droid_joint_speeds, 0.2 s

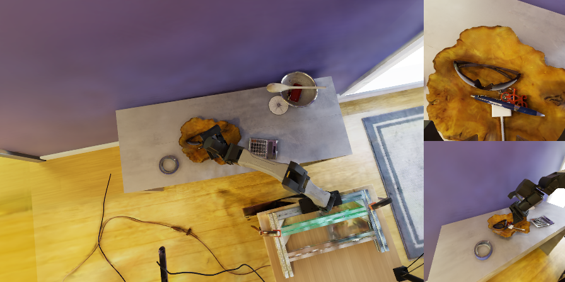R joints 52 139 119 -39 13 28, 428 -364 98, 25 -49 -83, -93 -37 -6, 50. Camera 491 -169 1360, -4 -18 -98, -97 24 0

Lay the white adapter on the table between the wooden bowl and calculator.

[-0.01, 0.16, -0.06, 0.21, 0.04, 0.05, 0.35]
